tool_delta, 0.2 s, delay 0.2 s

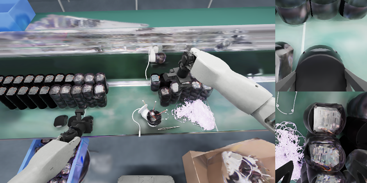R 227 659 477, -9 100 0, -26 -2 97, 89. L -321 803 295, -2 75 66, 100 0 2, 61. Base. Head 0 58. Camera 834, -1 84 54, 100 1 0

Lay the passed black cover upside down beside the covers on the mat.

R498500509502491498501 L498499509500501500480 B500500500
